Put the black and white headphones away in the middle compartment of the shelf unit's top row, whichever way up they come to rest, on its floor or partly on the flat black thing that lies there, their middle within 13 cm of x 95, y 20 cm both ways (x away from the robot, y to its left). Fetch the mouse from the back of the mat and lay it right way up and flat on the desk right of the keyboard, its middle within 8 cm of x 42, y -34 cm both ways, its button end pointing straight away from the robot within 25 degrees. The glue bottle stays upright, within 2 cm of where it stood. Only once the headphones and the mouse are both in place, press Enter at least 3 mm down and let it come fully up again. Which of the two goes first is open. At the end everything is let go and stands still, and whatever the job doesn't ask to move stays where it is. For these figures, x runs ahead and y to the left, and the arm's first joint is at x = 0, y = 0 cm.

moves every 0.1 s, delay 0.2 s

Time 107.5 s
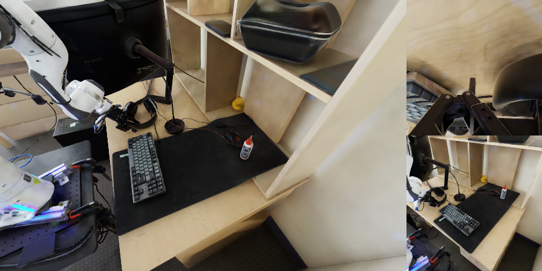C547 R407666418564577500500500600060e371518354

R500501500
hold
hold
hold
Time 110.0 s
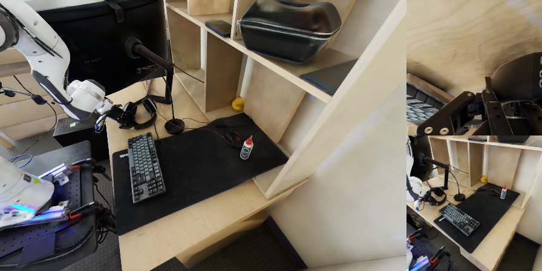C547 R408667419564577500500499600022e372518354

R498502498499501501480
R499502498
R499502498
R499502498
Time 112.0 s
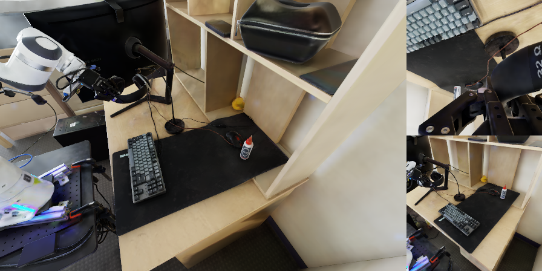C547 R409611407566575499507495600018e323497320

R520408492505498492490
R533414499505499493490
R544419505505499493490
R557424513505500493490
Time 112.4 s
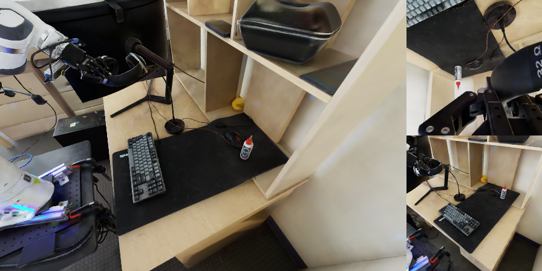C547 R412586403569572503506490599018e308501305

R568428517506500493490
R576432521506500493490
R582434524506500492490
R586435527506499492490
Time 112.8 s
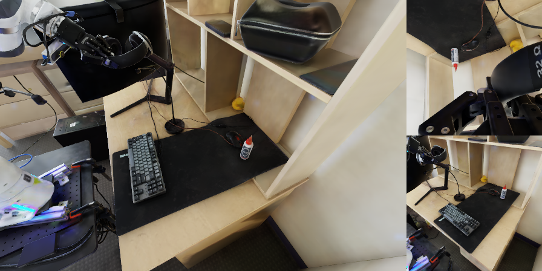C547 R423566402573568505507485599018e308501304

R588435528506499491490
R588435528506499491490
R586436527505499491490
R578442524505499491490
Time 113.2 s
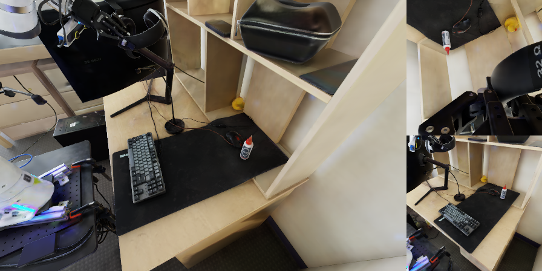C547 R445549406576565508509478597018e318498312

R570448522504499491490
R556458518503499492490
R544465514502499493490
R532473511501498493490
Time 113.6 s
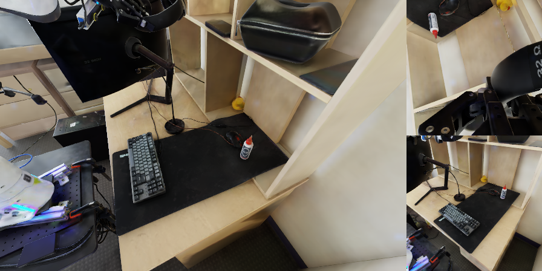C547 R461538410578562510509473596018e329497318

R524477507500498494490
R519480505500498494490
R517481503500498494490
R516482503500499494490
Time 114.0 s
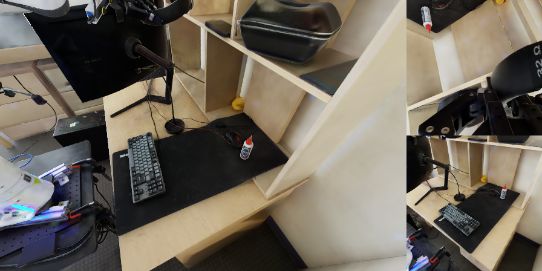C547 R468534413579561511509471595018e334497321

R516482502500499494490
R514485502500499495490
R511491502500499497490
R506496502
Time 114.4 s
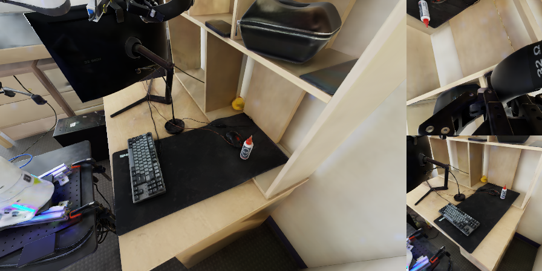C547 R470531413581558511507471595018e335497321

R502499502
hold
hold
R498500500
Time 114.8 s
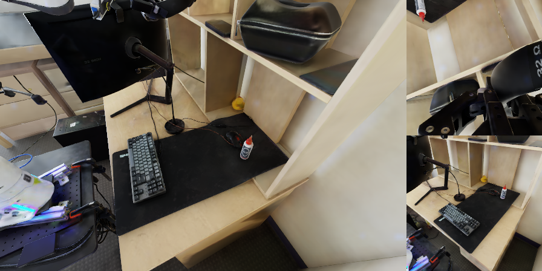C547 R473529414582556512506471596018e337497322

R498501500
R498501500
R498501500
R516501509
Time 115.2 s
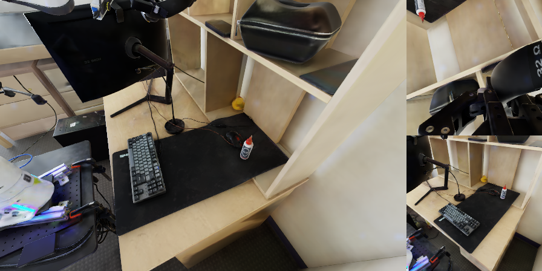C547 R473529414582556512506471596018e338497323

R535502519
R552502529
R565504535
R571505537
R573505536
R573503536
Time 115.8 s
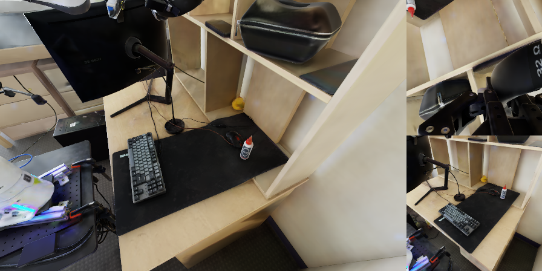C547 R482529419582556513505470595018e346498327

R572502537
R569501539
R567502540
R558507537498501501490
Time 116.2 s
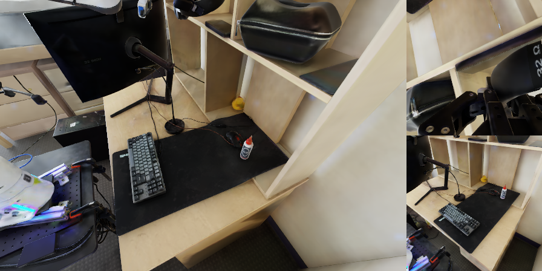C547 R503531429582556513505470595018e367508338

R550512533497501502490
R535518525495500502490
R524521519493500503490
R513521513493500503490
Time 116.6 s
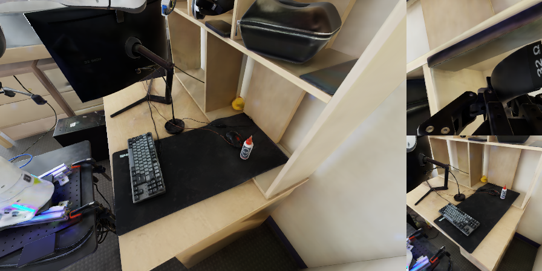C547 R519532437583555510506473596018e382523349

R507520509493500503490
R503521506494500503490
R501521504494500503490
R500520503495500503490
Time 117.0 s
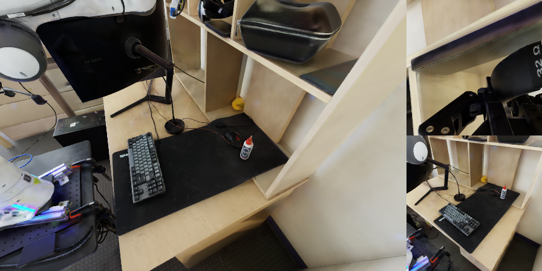C547 R524535441583556507506478597018e387535357

R499518502496500503490
R499517501496500503490
R498516501496500503490
R498516501496500503490
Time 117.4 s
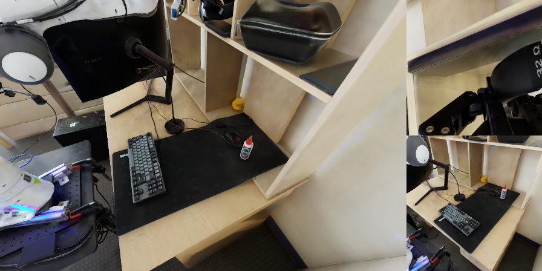C547 R525536441583556507506479598018e388537358

R498514501497500503490
R498511501499500503490
R499506501
hold
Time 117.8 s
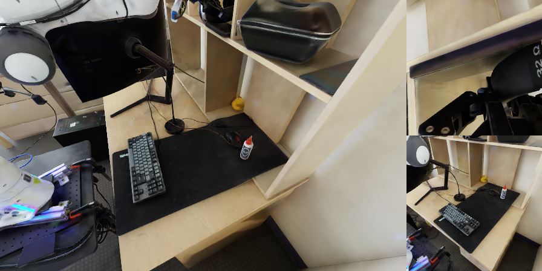C547 R525538441582557505506483598018e388538359

R499498501
R499498501
R499498501
R499498501
